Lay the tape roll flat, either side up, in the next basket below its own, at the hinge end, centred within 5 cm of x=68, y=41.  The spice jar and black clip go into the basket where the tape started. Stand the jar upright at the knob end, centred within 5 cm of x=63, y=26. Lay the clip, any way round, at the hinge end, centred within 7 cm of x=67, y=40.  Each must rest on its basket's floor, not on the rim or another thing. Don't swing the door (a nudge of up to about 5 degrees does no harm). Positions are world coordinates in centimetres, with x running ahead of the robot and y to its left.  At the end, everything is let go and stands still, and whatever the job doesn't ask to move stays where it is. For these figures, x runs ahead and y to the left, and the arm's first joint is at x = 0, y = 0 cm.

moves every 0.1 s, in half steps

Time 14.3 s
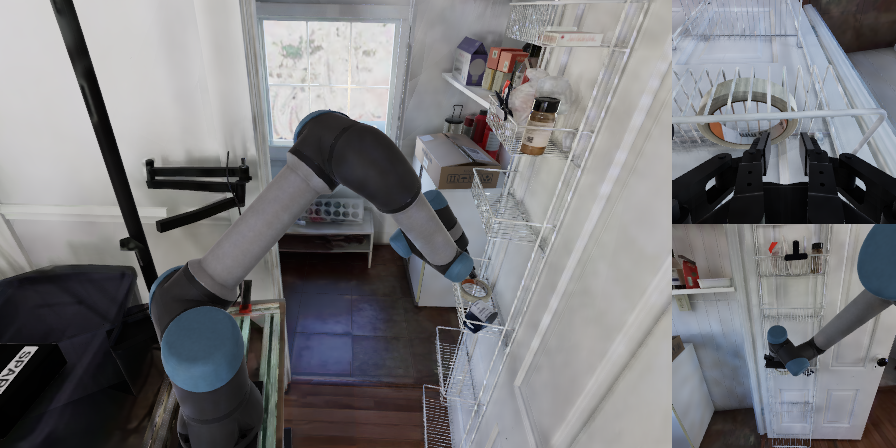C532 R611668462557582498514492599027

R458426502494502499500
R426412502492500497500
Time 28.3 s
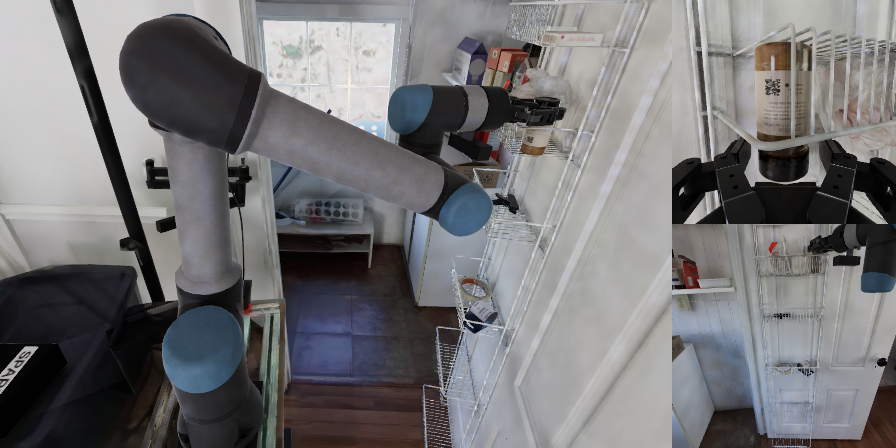C532 R601536419595505531469500595060

R500500500502500500460
R500500500502500500460
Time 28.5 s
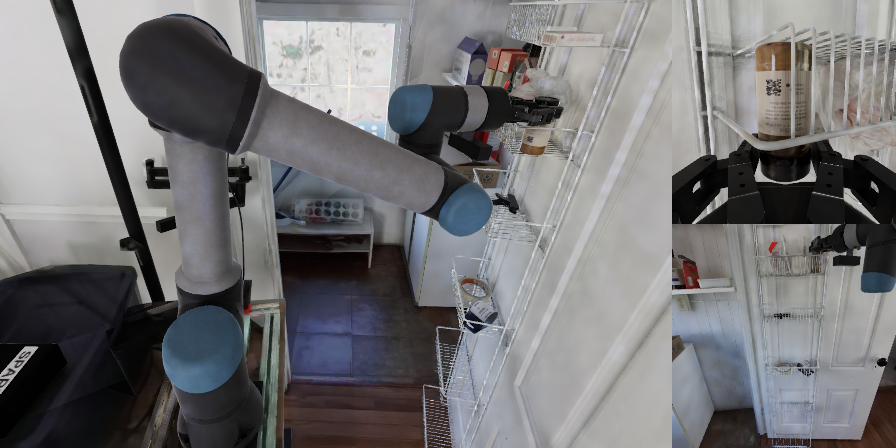C532 R601536419595505531469500595043

R500500500500500500460
R500502500500500500460
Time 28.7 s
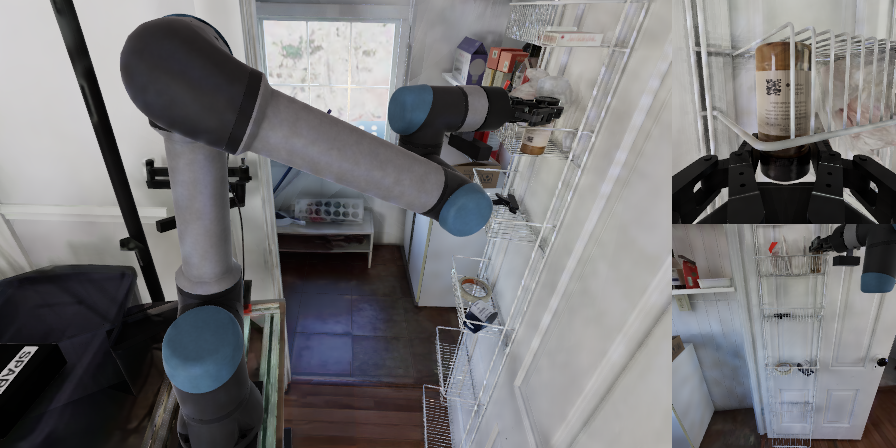C532 R602536419595505531469500595043

R500502500500500500460
R500490500500500500460
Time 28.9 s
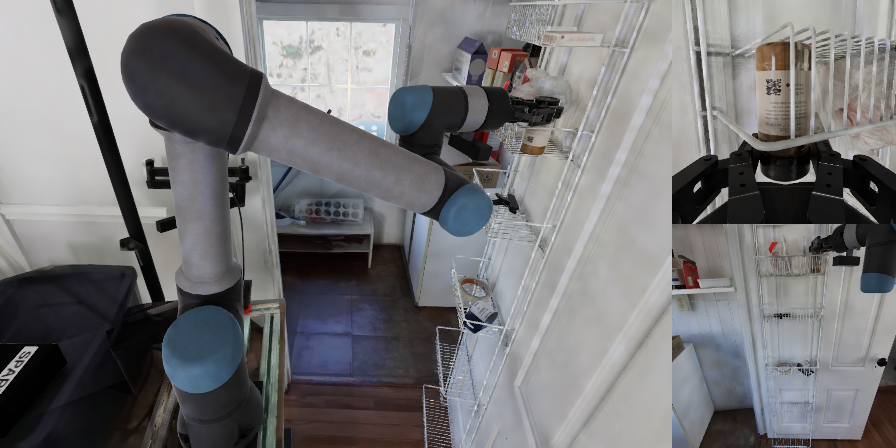C532 R602536419595505531469499595043

R500480500
R500456500
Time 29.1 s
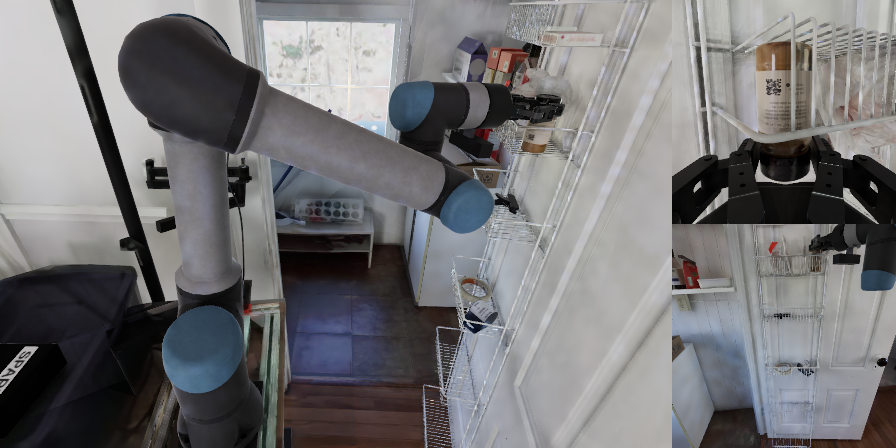C532 R602534419595506531469500595043

R498440500502500498490
R498428498
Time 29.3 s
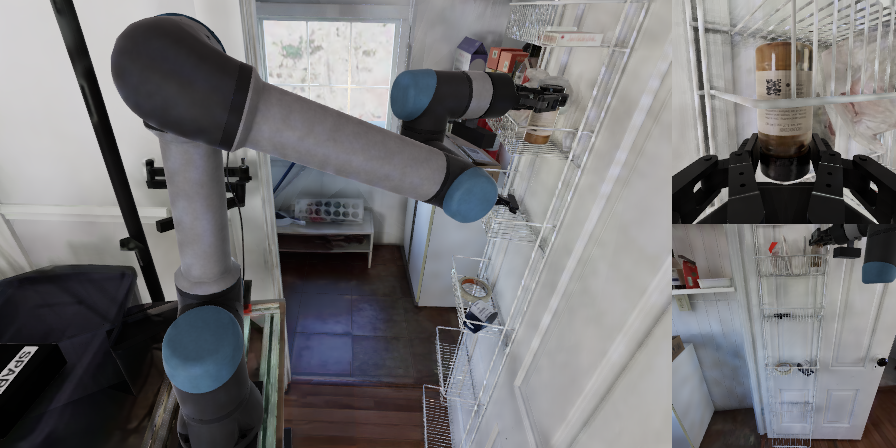C532 R602529419595505531469500595043

R498430498
R492440499
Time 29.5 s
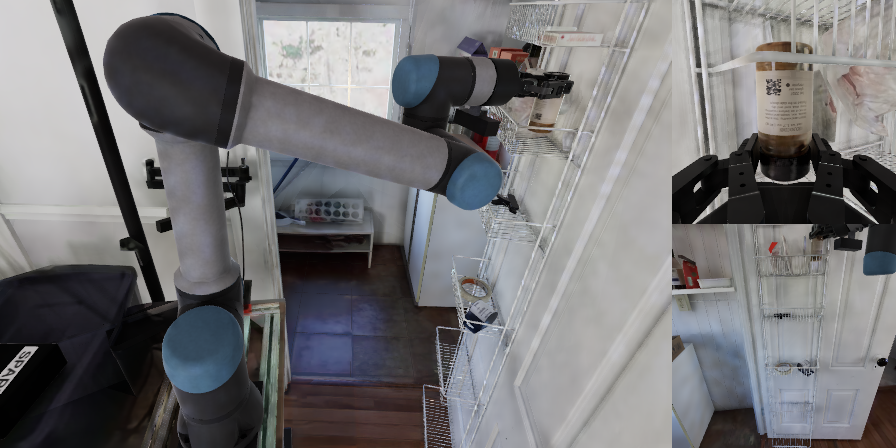C532 R602524419595505531469499595043

R486448500501500496490
R470464502
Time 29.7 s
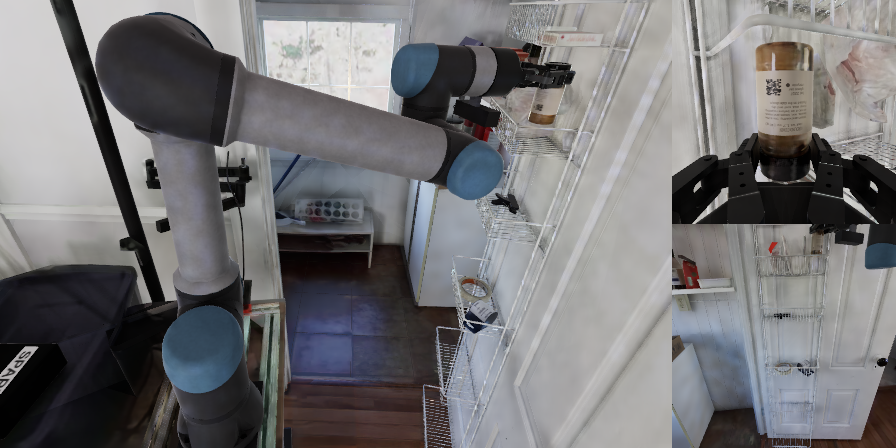C532 R601520419595505531469499595043

R460470504
R441482508
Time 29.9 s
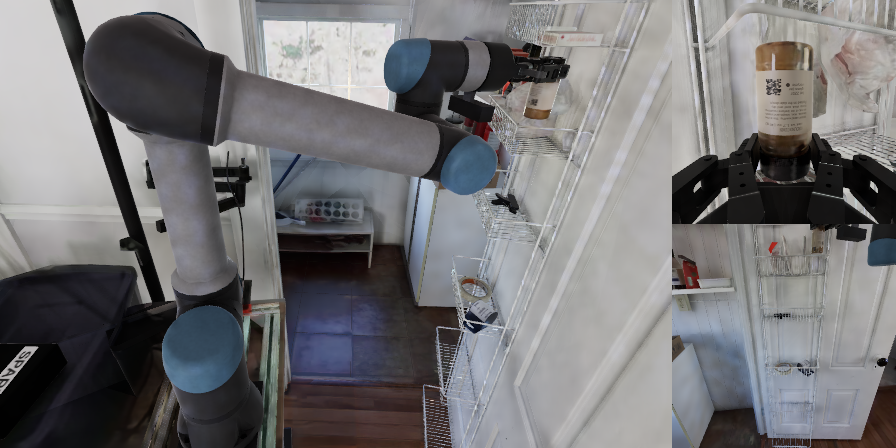C532 R597518419595504531469499595043

R429488510
R419496511
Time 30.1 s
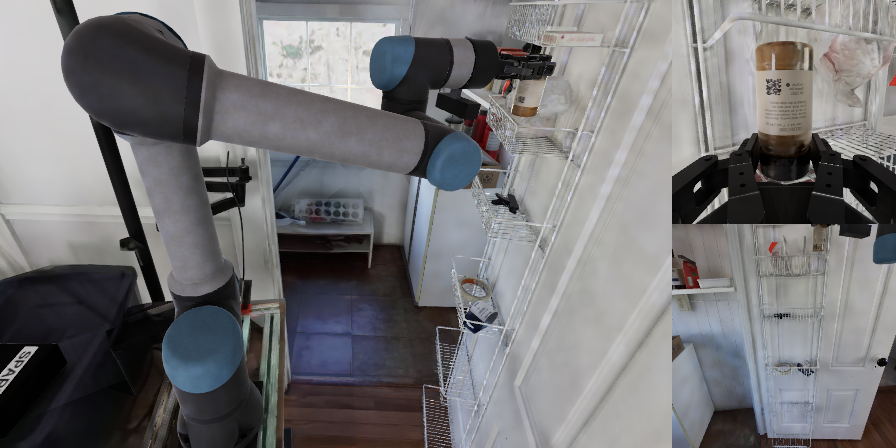C532 R591518421595504531469499595043

R419496509
R429518510500498500490
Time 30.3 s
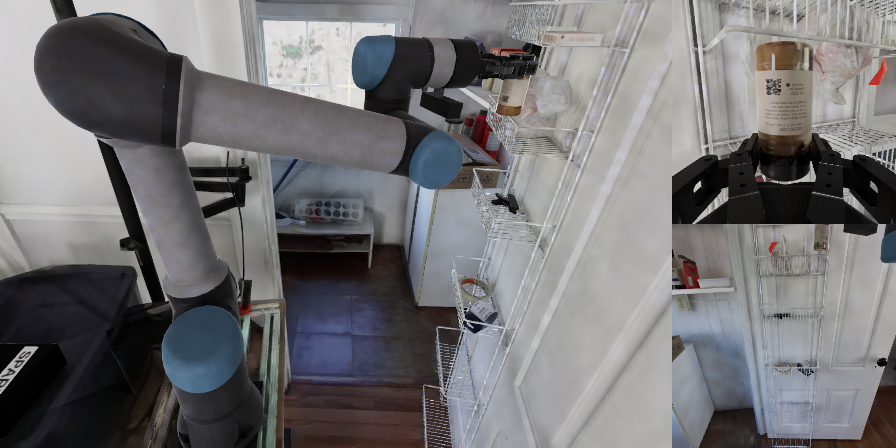C532 R584518422595504531469499595043

R439538509498498502490
R459574508
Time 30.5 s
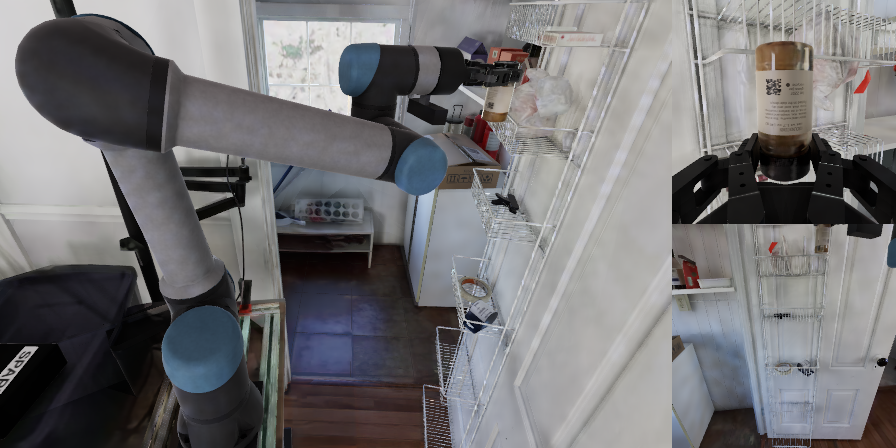C532 R580521422595504532468500595043

R469592508
R485614510
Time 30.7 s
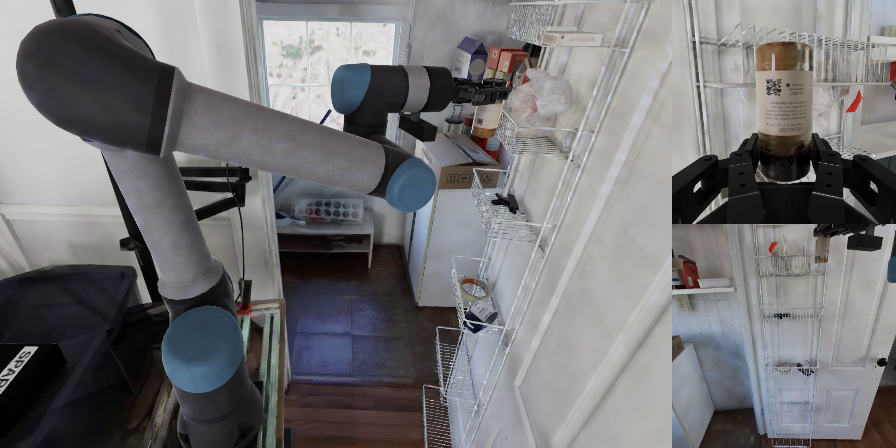C532 R577532423595505532468500595043

R495622511
R504624512
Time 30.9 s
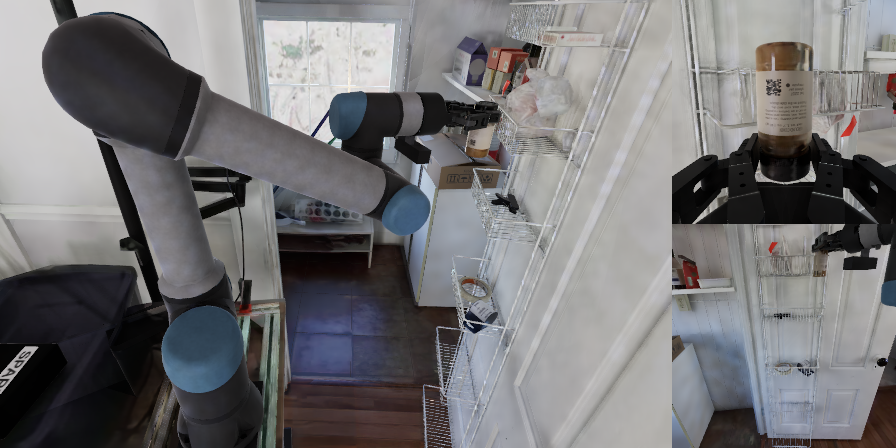C532 R577543424595505532468500595043

R506622511
R517610506
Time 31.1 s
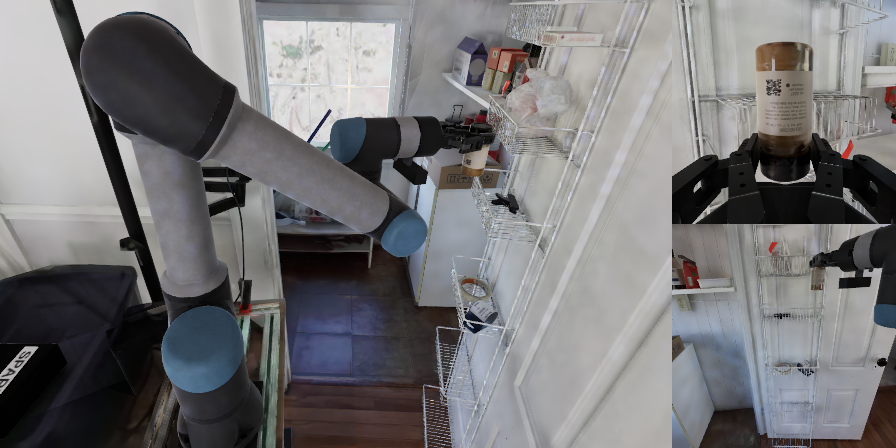C532 R577553425595505532468500595043

R528600500
R548570495
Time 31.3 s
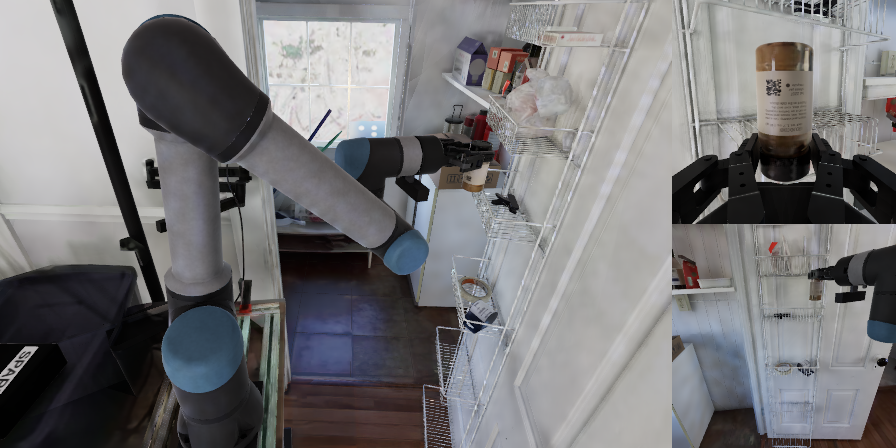C532 R580562425595505532468500595043

R560548494
R579520489
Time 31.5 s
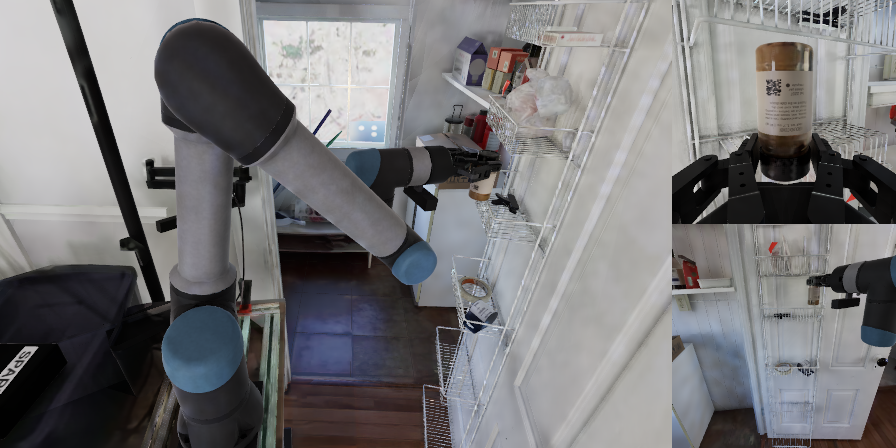C532 R586565425595505532468500595043

R589508486
R587502486
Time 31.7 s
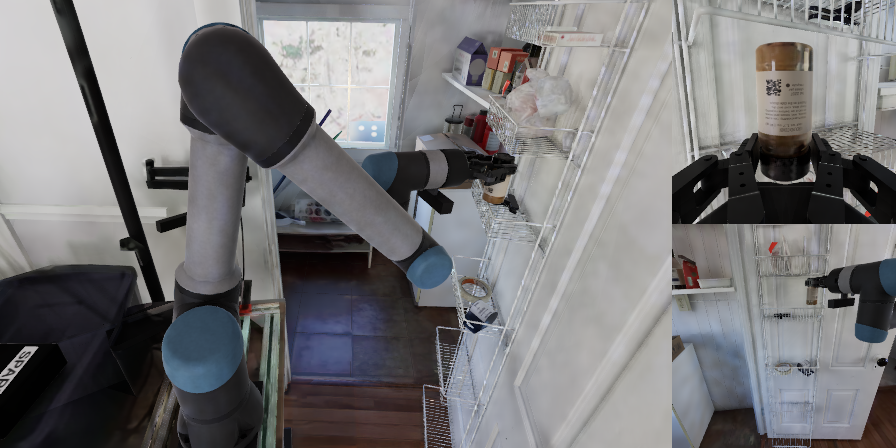C532 R594566424595505532468500595043

R577502487
R555512490
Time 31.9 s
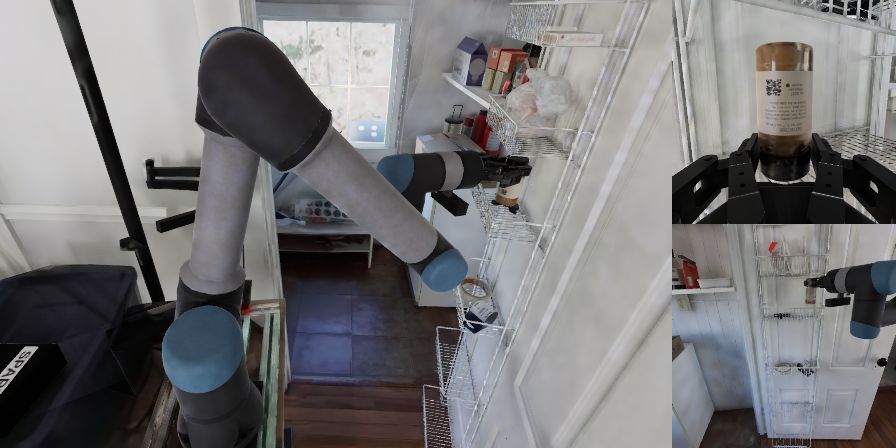C532 R600566423595505532468500595043

R543522492
R523534495
